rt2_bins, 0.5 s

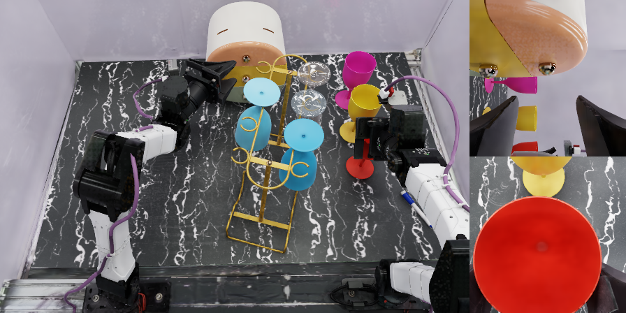R 335 -305 129, 75 -1 -66, -1 -100 0, 79. L 516 50 210, 85 -53 -3, 3 0 100, 61. Camera -173 23 951, 51 2 -86, -1 -100 -3

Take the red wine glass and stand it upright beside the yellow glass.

0 129 127 128 127 127 128 133 128 129 128 128 128 129 81
